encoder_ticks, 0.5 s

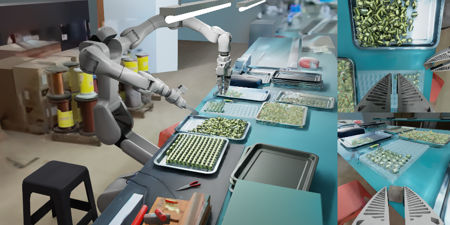R joints -23 24 -112 -72 100 -3 -59, 381 428 14, 59 53 -61, 67 -75 0, 43. L joints -45 40 155 -75 -39 10 -68, 564 409 169, 0 9 -100, -100 1 0, 15. Camera 945 -1674 800, -31 88 -34, 94 34 0
1785,2326,777,1233,3187,2009,1381,43,1531,2508,3813,1200,1601,2159,1269,15

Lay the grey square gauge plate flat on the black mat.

1805,2320,793,1202,3199,1999,1361,27,1531,2508,3813,1200,1601,2159,1269,15
